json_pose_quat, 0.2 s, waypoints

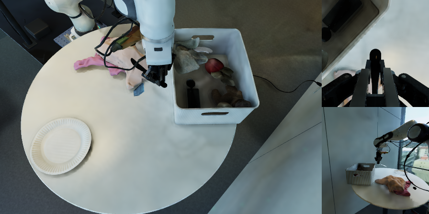R 634 -101 191, 6 -1 -100, -1 -100 1, 18. Camera 904 -405 778, -30 35 -89, 75 67 1
{"arm": {"position": [0.634, -0.101, 0.191], "rotation": [0.006, 1.000, -0.005, 0.030], "gripper": 0.018}}

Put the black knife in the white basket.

{"arm": {"position": [0.677, -0.079, 0.200], "rotation": [-0.006, 0.992, -0.123, 0.031], "gripper": 0.000}}
